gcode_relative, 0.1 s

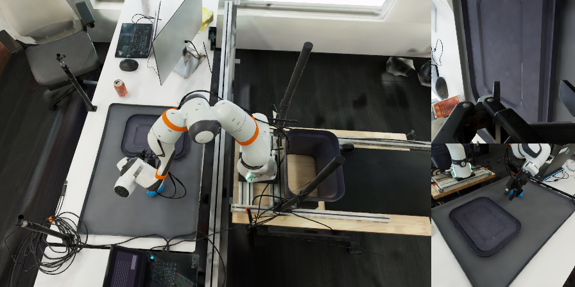R 571 8 105, -3 -78 -62, 1 62 -78, 68. Camera 162 598 1485, 2 -45 -89, -100 -7 1

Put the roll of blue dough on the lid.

G91 G1 X0.4 Y-1.1 Z-0.4 A-0.1 B0.1 C-0.2 S78.1
